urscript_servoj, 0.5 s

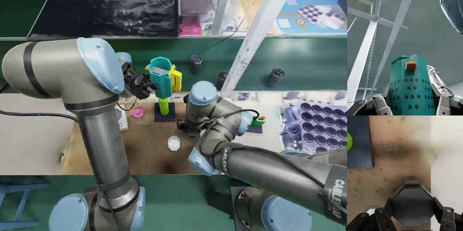R joints -35 -91 -136 -44 92 55, 318 -72 44, -1 0 -100, 0 -100 0, 69. L joints -84 -134 -94 -194 52 231, 400 50 327, -30 -63 71, -91 40 -3, 69. Camera 72 7 749, 41 1 -91, 0 -100 -1
servoj([-0.6136, -1.5861, -2.3705, -0.7609, 1.6053, 0.9550]) # right
rq_move(54) # right
servoj([-1.4629, -2.3361, -1.6431, -3.3910, 0.9045, 4.0390]) # left
rq_move(53) # left

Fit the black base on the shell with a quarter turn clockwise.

servoj([-0.5994, -1.2505, -2.2129, -1.1636, 1.6152, 1.0807]) # right
rq_move(171) # right
rq_move(171) # left
